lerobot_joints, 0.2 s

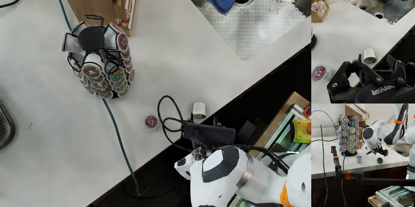R joints 12 -15 26 -170 -64 130 -30, 315 39 80, 43 -63 -64, -85 -52 -5, 72. Camera 326 263 1029, 14 -17 -98, -77 -64 0
{"j1.pos": 12.1, "j2.pos": -15.2, "j3.pos": 25.6, "j4.pos": -169.7, "j5.pos": -64.4, "j6.pos": 130.4, "j7.pos": -29.6, "grip.pos": 82}

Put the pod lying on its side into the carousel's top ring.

{"j1.pos": 11.4, "j2.pos": -12.5, "j3.pos": 24.9, "j4.pos": -168.7, "j5.pos": -67.5, "j6.pos": 131.4, "j7.pos": -29.9, "grip.pos": 81}
